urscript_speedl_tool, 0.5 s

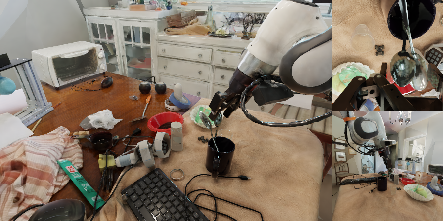R 160 346 542, -34 92 19, -83 -19 -53, 62. Camera 518, -1 51 86, 100 2 0

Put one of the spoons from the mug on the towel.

speedl(in_tool([0.001, 0.001, 0.013, 0.00, 0.00, 0.00]), a=5)
rq_move(76)
